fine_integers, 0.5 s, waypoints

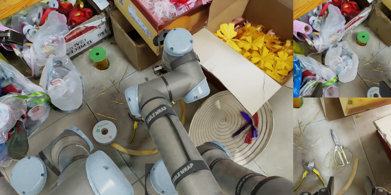R 394 -241 396, 32 -1 -95, 30 -95 11, 53. L 372 280 596, 45 -1 -89, -1 -100 1, 88. Camera -118 -168 1198, 44 2 -90, 1 -100 -2
39373,-24103,39615,30042,4830,4873,5260,37213,27961,59599,30495,-173,7211,8760

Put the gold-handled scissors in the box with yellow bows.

40427,-21233,19817,28375,9472,2931,5336,37213,27961,59599,30495,-173,7211,8760
